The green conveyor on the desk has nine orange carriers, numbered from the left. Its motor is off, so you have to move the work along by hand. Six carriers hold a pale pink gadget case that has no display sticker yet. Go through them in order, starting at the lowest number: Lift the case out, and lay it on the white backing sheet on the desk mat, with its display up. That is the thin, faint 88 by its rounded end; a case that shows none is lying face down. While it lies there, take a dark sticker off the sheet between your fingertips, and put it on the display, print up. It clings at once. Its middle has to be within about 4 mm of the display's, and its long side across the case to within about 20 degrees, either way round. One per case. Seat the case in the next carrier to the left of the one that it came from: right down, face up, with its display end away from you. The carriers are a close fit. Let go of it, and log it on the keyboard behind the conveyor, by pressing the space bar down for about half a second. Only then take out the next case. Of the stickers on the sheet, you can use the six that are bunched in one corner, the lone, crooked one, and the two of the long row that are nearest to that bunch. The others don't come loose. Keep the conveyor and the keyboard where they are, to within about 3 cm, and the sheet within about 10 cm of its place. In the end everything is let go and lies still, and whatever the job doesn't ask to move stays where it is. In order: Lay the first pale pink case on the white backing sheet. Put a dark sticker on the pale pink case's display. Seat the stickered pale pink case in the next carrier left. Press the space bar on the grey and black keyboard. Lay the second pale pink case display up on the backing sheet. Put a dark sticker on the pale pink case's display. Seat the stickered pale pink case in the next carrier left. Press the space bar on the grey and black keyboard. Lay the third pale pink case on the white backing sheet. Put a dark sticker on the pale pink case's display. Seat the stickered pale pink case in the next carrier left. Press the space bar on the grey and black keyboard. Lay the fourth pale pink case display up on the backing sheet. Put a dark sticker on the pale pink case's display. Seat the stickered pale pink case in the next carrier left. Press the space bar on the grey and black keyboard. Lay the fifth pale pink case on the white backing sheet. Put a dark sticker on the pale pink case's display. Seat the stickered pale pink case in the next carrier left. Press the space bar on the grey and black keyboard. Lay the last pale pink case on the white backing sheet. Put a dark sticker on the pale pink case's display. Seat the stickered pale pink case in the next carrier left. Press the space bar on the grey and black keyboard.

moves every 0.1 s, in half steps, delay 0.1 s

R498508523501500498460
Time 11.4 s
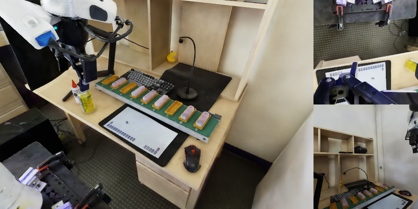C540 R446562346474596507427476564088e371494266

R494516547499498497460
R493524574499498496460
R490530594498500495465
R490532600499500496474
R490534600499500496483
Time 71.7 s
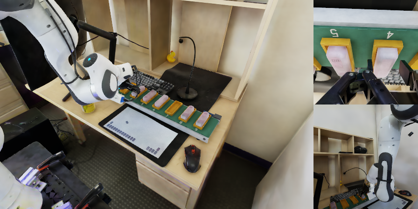C540 R470642448538577551418502558046e403515365

R494510498
R496506501
R496502501
R495500502506502502500
R493500502506502502500
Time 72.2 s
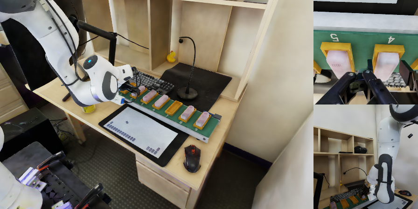C540 R471643448538577551418502558046e403516366

R494500500
R494502498
R494500498
R494500498
R494500498
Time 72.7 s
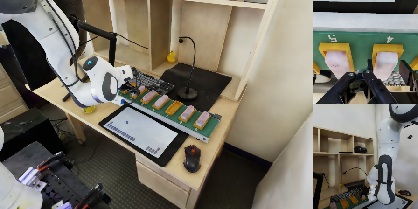C540 R470643448538576552419500558046e403516366

R497500497
R497500497
R498500495
R498500495
R499500496
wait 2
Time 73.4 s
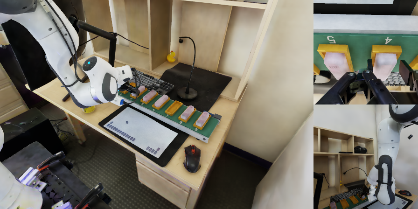C540 R470643448538576552419500558046e403516366

hold
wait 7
R500496500500500500460
R500496500500500500460
R500496500500500500460
R501498498500500500466
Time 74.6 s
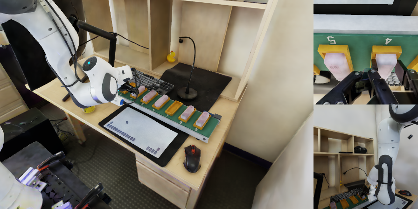C540 R470643448538576553419500558029e403516366

R501498498498500499471
R501498498498500499471
R501498498498500499471
hold
hold
hold
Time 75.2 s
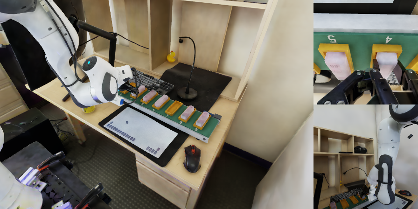C540 R470643448538576553419500558029e403515365

hold
R498486499
R499472497497502501490
R493452489488510509490
R486436478480518514490
R482430466475526523490
R478428459474532527490
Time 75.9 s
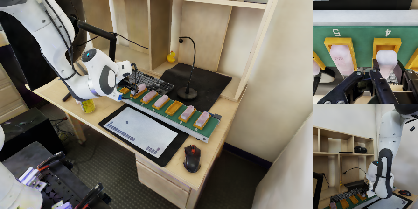C540 R470636446538582543423502564029e403509359

R483444452474536531490
R486460449475538534490
R494478451477538534490
R505486455478538533490
R513488462480538533490
